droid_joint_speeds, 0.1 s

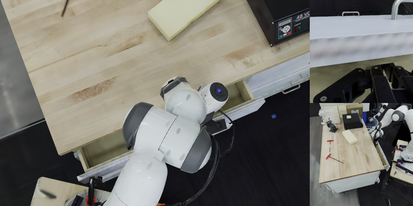R joints -16 46 0 -121 27 152 -76, 463 -123 -105, -14 23 -96, -55 79 27, 14. Camera 92 -89 1525, 25 6 -97, 23 -97 0

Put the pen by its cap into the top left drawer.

[0.04, 0.01, -0.03, 0.02, -0.03, -0.02, 0.05, 1.00]
